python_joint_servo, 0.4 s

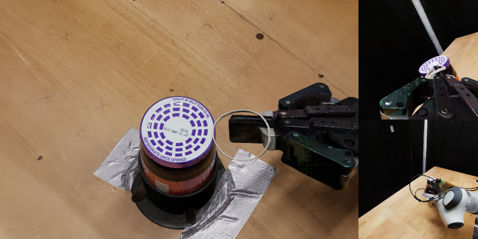R joints 45 45 -8 -110 -94 97 5, 625 150 139, 71 -70 1, -61 -63 -48, 0. Camera 807 270 572, -30 -34 -89, -74 67 0
arm.servo_j([0.779, 0.781, -0.143, -1.922, -1.646, 1.686, 0.080])
arm.gripper.move(0.000)

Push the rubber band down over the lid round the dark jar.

arm.servo_j([0.808, 0.809, -0.131, -1.891, -1.607, 1.623, -0.231])
